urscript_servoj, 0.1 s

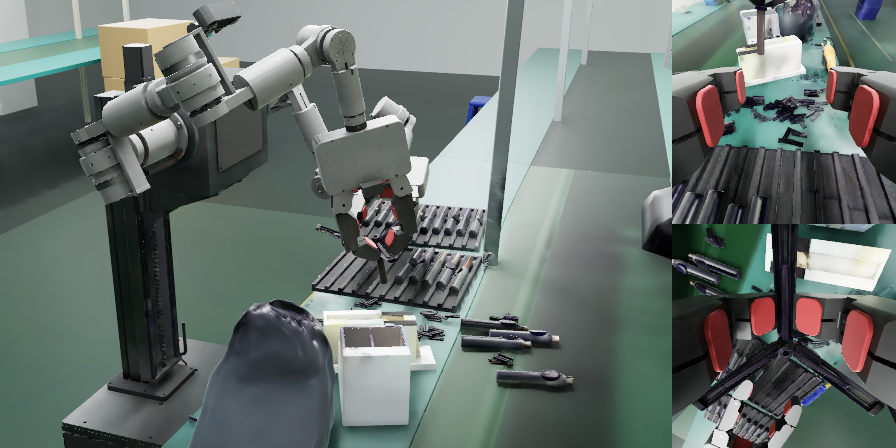R joints 24 76 7 -66 -74 -97 -65, 510 -199 223, 15 19 -97, -84 -49 -22, 3. L joints -112 -82 106 -114 -70 86 41, 427 22 169, 8 -91 -41, -100 -5 -8, 106. Camera 935 -1681 852, -32 88 -34, 94 34 0
servoj([0.4228, 1.3252, 0.1237, -1.1578, -1.2921, -1.6910, -1.1336]) # right
rq_move(249) # right
servoj([-1.9618, -1.4283, 1.8577, -1.9976, -1.2271, 1.5051, 0.7209]) # left
rq_move(0) # left

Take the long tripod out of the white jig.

servoj([0.4165, 1.3422, 0.1283, -1.1522, -1.2780, -1.6883, -1.0791]) # right
rq_move(255) # right
